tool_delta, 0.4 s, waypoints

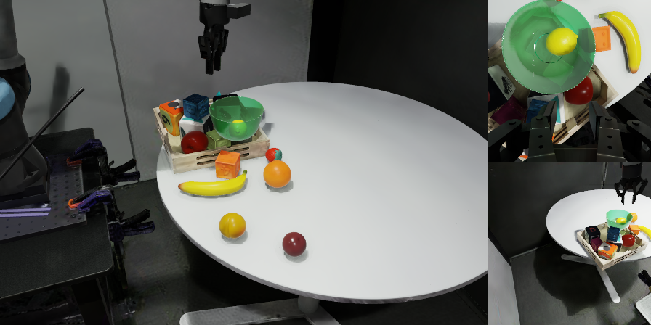R -80 434 1042, -6 99 -14, -36 -15 -92, 34. Camera 699, 0 58 81, 100 0 0

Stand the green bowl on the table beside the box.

R555386552491500499498
